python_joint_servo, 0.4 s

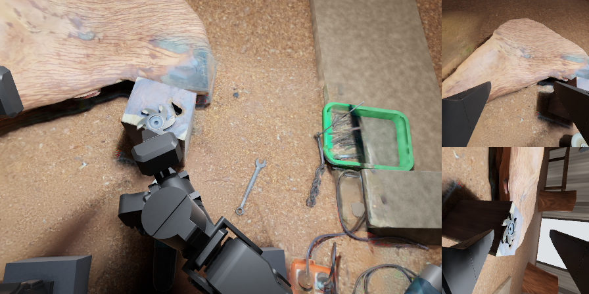R joints 49 57 33 -3 20 -78, 261 -20 287, 81 41 -42, 39 15 91, 79. L joints 0 71 74 -45 0 0, 353 230 369, 74 -1 -67, 0 -100 1, 86. Camera 136 -82 750, 27 -11 -96, -3 -99 11
right.servo_j([0.854, 0.988, 0.579, -0.049, 0.352, -1.355])
right.gripper.move(0.079)
left.servo_j([0.006, 1.236, 1.283, -0.786, 0.009, -0.006])
left.gripper.move(0.086)

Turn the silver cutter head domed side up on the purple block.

right.servo_j([0.879, 0.972, 0.531, 0.018, 0.384, -1.414])
right.gripper.move(0.078)
